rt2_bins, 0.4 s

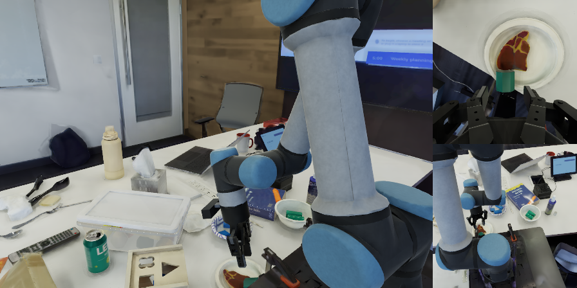R 301 69 109, -34 1 -94, 42 -89 -16, 50. Camera -83 559 667, 68 -65 -35, -68 -73 3

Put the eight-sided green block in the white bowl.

0 114 128 92 127 126 128 106
